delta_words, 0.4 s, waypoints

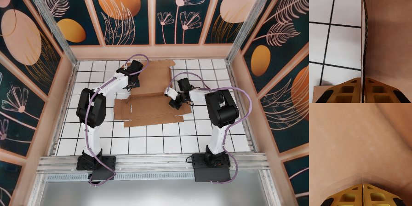R 106 950 529, -48 85 21, 46 4 89, 0. L -149 853 609, -16 87 47, 98 10 16, 2. Camera 965, 0 87 49, 100 0 0

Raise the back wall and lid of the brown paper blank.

R right 2 up 31 away 4 tipaway 4 ccw 3 tipleft 6 L right 10 down 2 away 25 tipaway 1 cw 5 tipright 1 close 2
